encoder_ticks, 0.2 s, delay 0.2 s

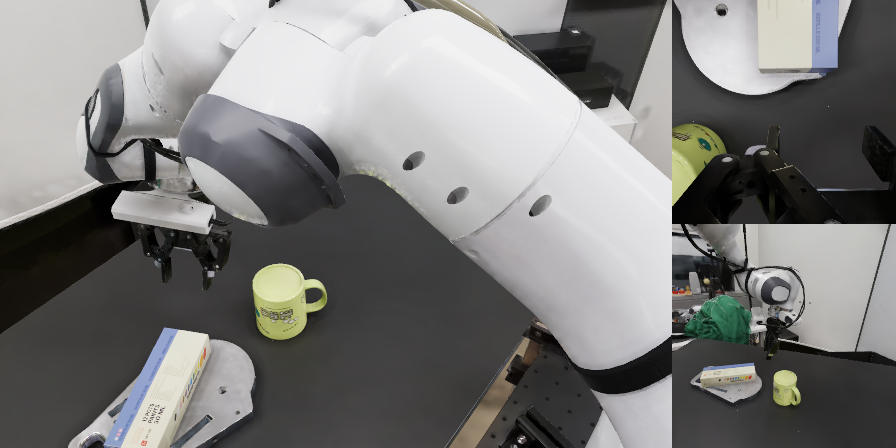R joints 14 57 -28 -87 46 125 29, 657 -62 118, -8 24 -97, 91 42 3, 63. Camera 58 344 851, 45 -59 -67, -80 -60 0
2202,2701,1733,1055,2570,3473,2383,63

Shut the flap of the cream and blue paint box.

2218,2648,1713,1014,2542,3441,2393,88
